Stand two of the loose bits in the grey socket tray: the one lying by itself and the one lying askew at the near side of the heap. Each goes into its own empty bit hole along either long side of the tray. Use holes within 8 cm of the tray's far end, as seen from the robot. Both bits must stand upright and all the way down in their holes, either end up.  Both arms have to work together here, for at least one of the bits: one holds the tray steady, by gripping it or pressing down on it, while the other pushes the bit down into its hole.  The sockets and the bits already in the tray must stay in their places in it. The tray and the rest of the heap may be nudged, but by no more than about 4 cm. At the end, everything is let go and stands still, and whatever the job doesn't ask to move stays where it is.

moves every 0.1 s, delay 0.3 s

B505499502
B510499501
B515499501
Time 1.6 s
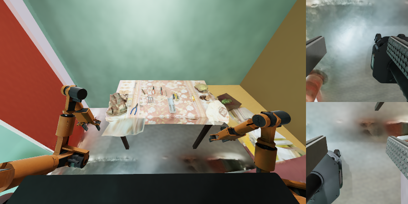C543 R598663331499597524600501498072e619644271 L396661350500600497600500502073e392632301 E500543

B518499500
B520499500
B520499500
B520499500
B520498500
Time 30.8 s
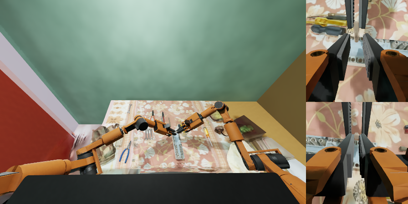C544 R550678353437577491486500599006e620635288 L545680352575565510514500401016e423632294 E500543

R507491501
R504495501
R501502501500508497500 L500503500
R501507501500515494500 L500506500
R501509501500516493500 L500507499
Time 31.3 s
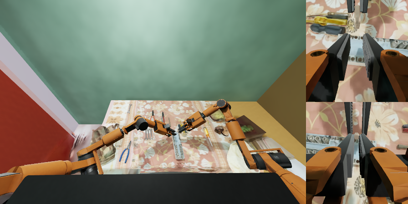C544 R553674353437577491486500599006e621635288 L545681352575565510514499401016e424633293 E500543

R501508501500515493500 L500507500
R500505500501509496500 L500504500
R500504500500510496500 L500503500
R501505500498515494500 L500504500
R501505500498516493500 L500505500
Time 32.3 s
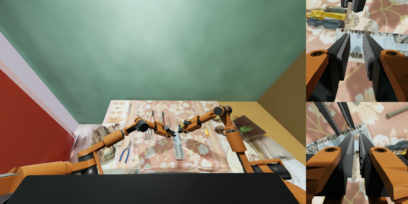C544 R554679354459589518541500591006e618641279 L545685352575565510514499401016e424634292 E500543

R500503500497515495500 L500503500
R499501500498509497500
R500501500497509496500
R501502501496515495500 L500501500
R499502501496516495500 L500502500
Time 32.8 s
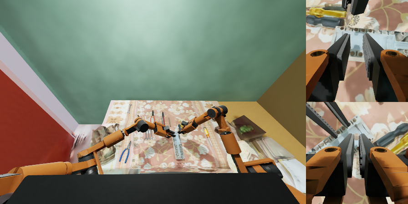C544 R554681354471593522561500579006e610642279 L545687352575565510514499401016e425634292 E500543

R499502501495516495500 L500502500
R499501501494517496500 L500502500
R499501501494517496500 L500503500
R500501501494516496500 L500503500
R499501501494516497500 L500502499
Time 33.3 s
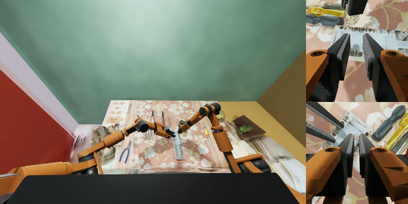C544 R554682354485597520581501559006e603641283 L545687352575565510514499401016e425634291 E500543

R499501501494517497500 L500501500
R499501500494517497500 L500502500
R500501500494516498500 L500502500
R500501501493516499500 L500502500
R499501501493517499500 L500502500
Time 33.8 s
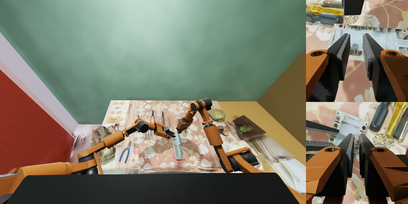C544 R554683355496599512595500530006e593638289 L545689352575565510514499401016e425634291 E500543

R499501501493517499500 L500502500
R499500500496509500500
hold
hold
hold
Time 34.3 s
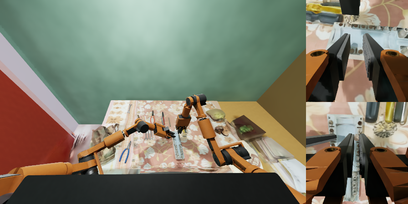C544 R555683355500600501600500503006e586634293 L545689352575565510514499401016e425634291 E500543

R500501500 L500502500
R501502500 L500502500
R501503499 L500502500
R501502499 L500503500
R500502499 L500503500
R500502500 L500503500
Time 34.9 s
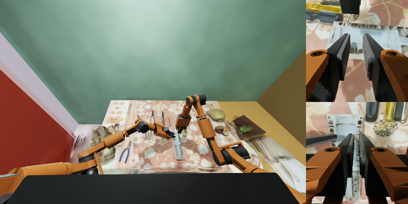C544 R554684354500600500600500503006e586634293 L545690352575565510514500401016e425634291 E500543

R501503499 L500502500
R501502499 L500502500
R501502499 L500503500
R501502500 L500503500
R500500500 L500500500
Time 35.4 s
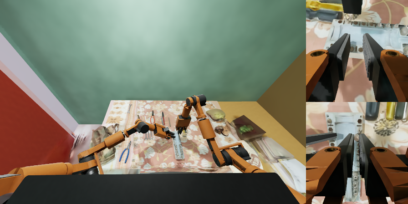C544 R555685354500600500600500503006e586635292 L545691352575565510514499401016e425635291 E500543

R500500500 L500500500
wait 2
L499501500
L499502500
L498502500
L498502500
L498503499
L499502499
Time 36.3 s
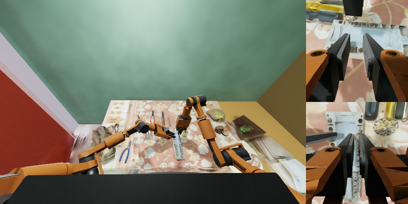C544 R555685354500600500600500503006e587635292 L546691352576564510514499401016e426635291 E500543

hold
L499502500
L499502500
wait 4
R501501500 L498502500
R501502499
R501502499
R501502499
R501502499
R501502499
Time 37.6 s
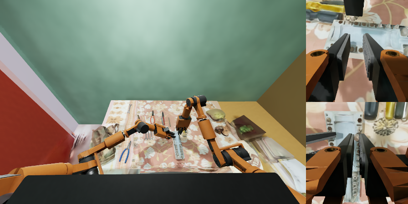C544 R555686354500600500600500503006e587635292 L546691352576564510514499401016e425635291 E500543

R501502499
hold
R501502499
R501502499
R501502499
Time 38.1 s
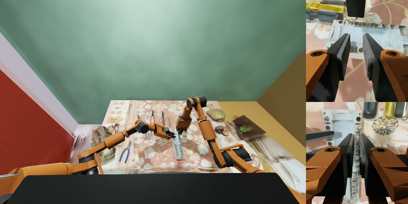C544 R556686353500600500600500503006e587636291 L546691352576564510514499401016e425635291 E500543

hold
R501502499
R501502499
R501502499
R501502499
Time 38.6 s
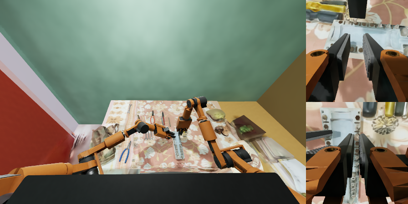C544 R556687353500600500600500502006e588636291 L546691352576564510514499401016e425635291 E500543

R501502500
R500503500
R500503500
R500503500
R500502500
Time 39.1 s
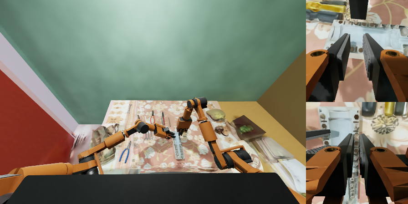C544 R556688353500600501600500503006e588636290 L546691352576564510514499401016e425635291 E500543

R500502500
R500503500
R500503500
R500503500
R500502500
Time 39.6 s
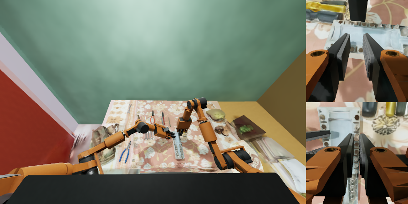C544 R556689353499600501600501503006e588637290 L546691352576564510514499401016e425635291 E500543

R500502500
R500503500
R500503500
R500503500
R500502500
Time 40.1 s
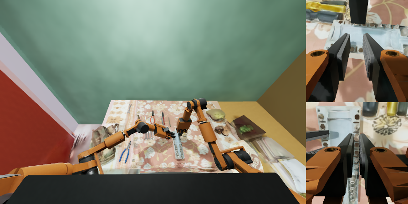C544 R556690353499600501600501503006e588637289 L546691352576564510514499401016e425635291 E500543

R500502500
R500503500
R500503500
R500502501
R500502500
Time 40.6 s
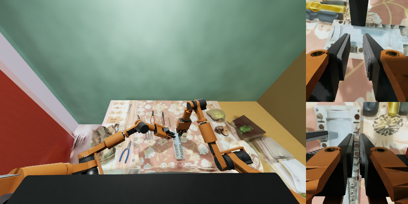C544 R556691353499600501600501503006e588637289 L546691352576564510514499401016e425635291 E500543

R500502500
R500503500
R500503500
R500503500
R500502501
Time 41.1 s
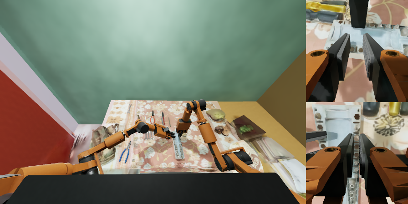C544 R556692353499600501600501503006e588638288 L546691352576564510514499401016e425635291 E500543

R500502501
R500500500
R500500500
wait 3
R500501500500500500525
R500501500500500500525 L499501500
R500493501502494500520 L498487499498498500500
R498487501505488501506 L497474499496496500500
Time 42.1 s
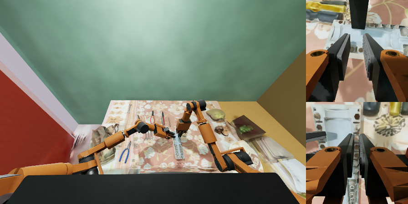C544 R557693353500600501600500503010e589638288 L546691352576564510514499401016e425635291 E500543

R500489500507485501500 L495479499492493499500
R501494500507484501500 L494488498488490498500
R501496500506483501500 L493492498488489498500
R501495501506483502500 L493492498488489499500
R501495501507483503500 L492493498487489499500
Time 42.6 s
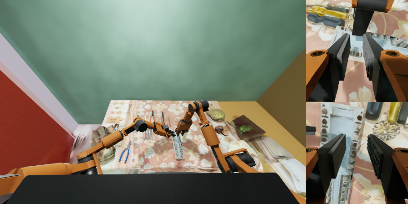C544 R556688353497599510596500528029e594640285 L543683351576565510526484405016e424636289 E500543

R500496501507483503500 L492492498488489498500e493501499
R501496500506484503500 L493492498488490498500e491501501
R501495500506483504500 L492493498488490499500
R501495500506483505500 L493492498487489499500
R501495501505484505500 L493492498488489498500
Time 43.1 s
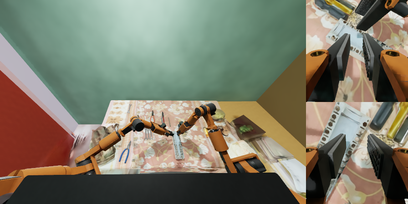C544 R556686353486597519582500558029e603642281 L539680350575565510544462419016e422638287 E500543

R501495500505484505500 L493492498488489498500e492501500
R501495500505483505500 L493493497487489498500e491500502
R501496500504483505500 L493492499488490499500
R501495501504484506500 L493492498488489499500
R500495501503484507500 L493492498488489498500
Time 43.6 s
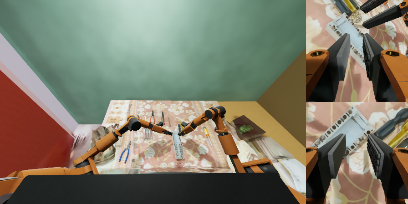C544 R556683353472593522561500579029e612643278 L535676349576565511556444439016e421639285 E500543

R500495500503484506500 L493493498488490498500e494501500
R501497500502491503500 L496496499493494499500e491498505
R501497500501492503500 L495496499494495500500
R500496500501488505500 L495494498491493499500
R501496501501490505500 L496495499493493499500
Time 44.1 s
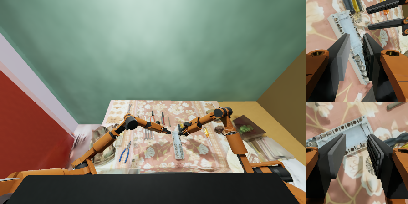C544 R556681353458589517537500593029e620641277 L532672348575565511563432462016e420640284 E500543

R500497501501491504500 L496496499493494499500
R500497500501491504500 L496496499493494499500e493499503
R500497500500492504500 L496496499493494499500e491498504
R500498500500493503500 L496496500495495499500
R500498501500493503500 L497496499495496499500
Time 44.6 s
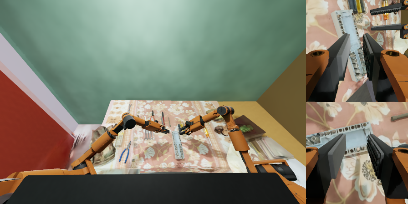C544 R556679353448585510518500598029e623639279 L530670347575565510565427482016e419640284 E500543

R500498500500493503500 L497497499495496500500
R500498500500494502500 L497498500496496500500
R500498500500495502500 L498498500497497499500e492498504
R500498500500496502500 L498498499497497499500e491498505
R500499500500496502500 L497498500497497500500
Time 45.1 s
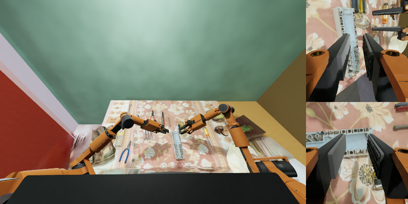C544 R556677354443582503506500600029e624637282 L528668347575565511566425494016e417640284 E500543

R500499500500497502500 L498498500497498500500
R500499500500497501500 L499498500498498500500
R500499500500496501500 L499498500498498500500
R500499500500496502500 L499498499497498500500e495499503
R500499500500497502500 L498498500497497499500e493498503
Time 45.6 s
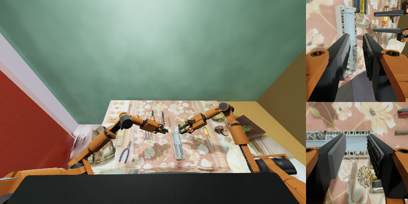C544 R556677354440580499498500600029e624636284 L528667346575565511565424501016e415640285 E500543

R500499500500497501500 L498498500498497499500
R500499500500496501500 L498499500497498500500
R500498500500496502500 L498499499497498500500
R500498500500496502500 L498498499498498500500
R500499500499496502500 L499498500498498499500
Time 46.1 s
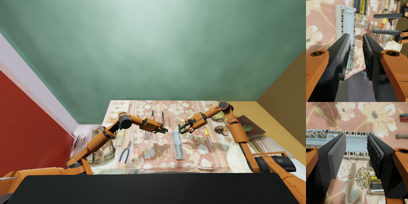C544 R556676354438579495491500600029e624635286 L527666346575565511564424508016e414639285 E500543

L499499500498498499500
Le496498503
Le496498504
hold
hold
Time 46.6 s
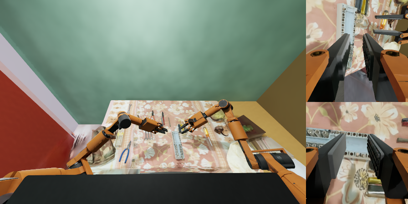C544 R556676354437577491486500599029e624633289 L526665346576565511563424513016e414640285 E500543

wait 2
L498502499499499501500e500499501
L493510496496498505500e501500501
L486520492492495509500e503500500
L478528490489492512500e503501499
L470533487487490515500e503501498
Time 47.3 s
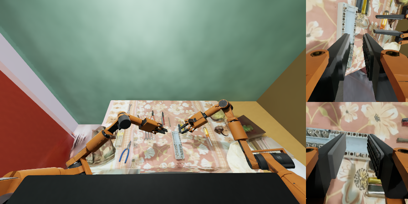C544 R556676354437577491486500599029e623633289 L525667345574567510565426516016e414639285 E500543

L464534486486487518500e504501498
L458534485486484520500e505501498
L453531486487482521500e505502497
L450526486489480521500e505502497
L450521487491480521500e504502498
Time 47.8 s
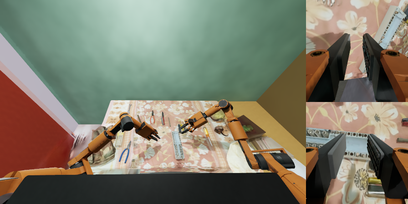C544 R556676354437577491486500599029e623633289 L508683338549587505575455548016e416640285 E500543

L451515488493480520500e504501498
L456509490495482518500e504501498
L464506492497485515500e503501498
L473503494499488511500e502501499
L484501496499493506500e501501499
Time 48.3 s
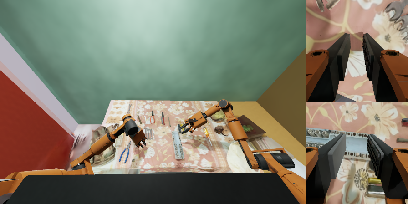C544 R556676354437577491486500599029e623633289 L482694331513599500560492580016e418640284 E500543

L494501499499498502500e501500500
hold
hold
hold
hold
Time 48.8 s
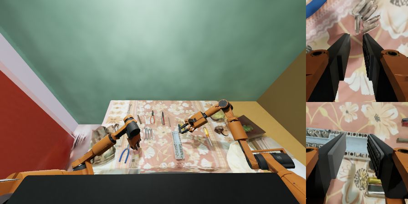C544 R556676354437577491486500599029e623633289 L475695329503600499551499586016e419640283 E500543

L501500499
R499501500 L502501499
R499501500501500499500 L502502500501499500500
L501502499
R499500500 L502501498
R498501500 L502501499
R498501500 L502502499500499500500
L502502499
R499501500 L502502499
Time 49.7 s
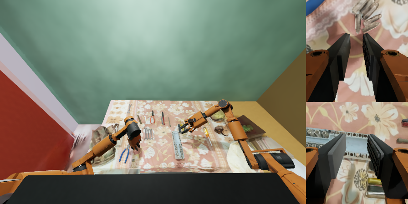C544 R556676354437577491486500599029e623633289 L476695329503600500550499586016e419641283 E500543

L502501499
R498501500 L502501499500499500500
R498501500 L501502499
L501502500
R499501500 L501502500
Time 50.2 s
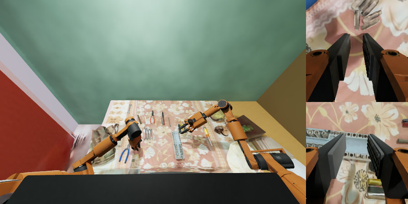C544 R555676354437577491486500599029e623634288 L477696329503600500549499587016e420641282 E500543

R498501500 L501503499
L501502499
R499501499 L500501500
R499501500 L498500501
R499501500 L498500501
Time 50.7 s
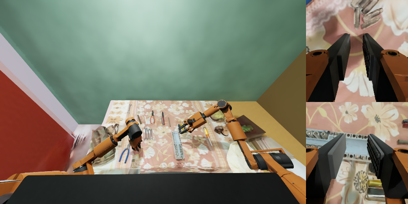C544 R555676354437577491486500599029e623634288 L477697329503600500549499587016e420641282 E500543

R498501500 L498500501
L498501501
L498500501
R499501500 L498500501
R498501500 L498500501
R498501499 L498500501
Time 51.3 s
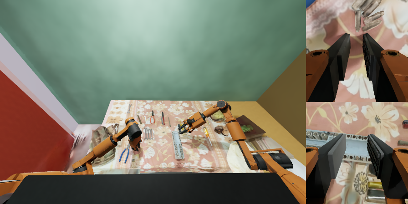C544 R554677354437577492486499599029e622634288 L476697329503600500549499587016e420641282 E500543

L498500501
R499501500 L498500501
L498500501
L498500501
L498500501
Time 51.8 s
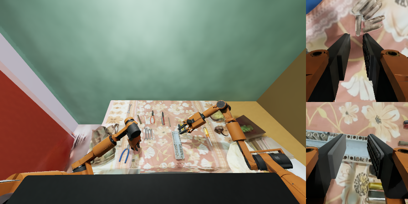C544 R553677353437577492486500599029e622634288 L475697329503600500549499587016e419641282 E500543

L498500501
L498501501
L498500501
L498500501
L499500501
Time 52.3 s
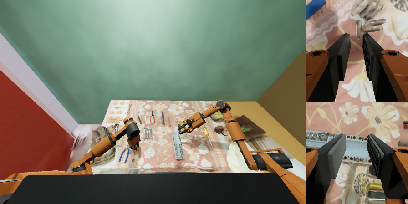C544 R553677353437577492486499599029e622634288 L474697330503600500549499587016e418641282 E500543

L498500501
L499501501
L500502500
L500502500
L500502500
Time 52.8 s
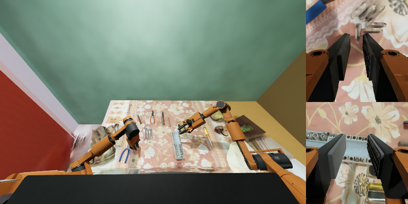C544 R553677353437577492486499599029e622634288 L473697331503600500549499587016e417641283 E500543

L500502500
L500502500
L500503500
L500500500
L500500500
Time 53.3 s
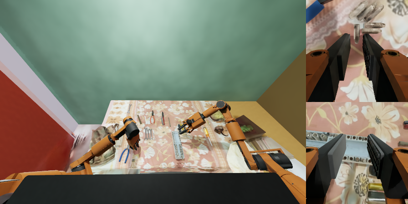C544 R553677353437577492486499599029e622634288 L473698331503600500549499587016e417641283 E500543

L500500500
L500499500
hold
L500499499
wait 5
L500500500500500500495
L500500500500500500495
L500500500500500500494
L500500500500500500495
L500500500500500500495
L500500500500500500495
L500500500500500500495
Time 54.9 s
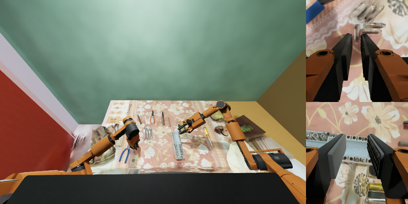C544 R553677353437577492486499599029e622634288 L473698331503600500549499587007e417641283 E500543

L500500500500500500495
L500500500500500500495
L500488500500500500507
L500475500
L509471503
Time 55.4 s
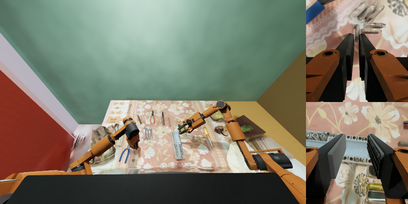C544 R553677353437577492486499599029e622634288 L473698331503600500549499587006e418640283 E500543

L516473505
L519473506
L519473506
L512485503501523500500
L504496501501547499500e478484525
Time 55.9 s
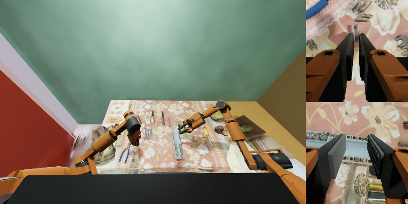C544 R553677353437577492486499599029e622634288 L479683332503600500549499587006e421636290 E500543

L498500501501553500500e474483525
L498499502502552500500
L499500501501552500500
L498500501501552500500e490491510
L499500501501552499500e494495506
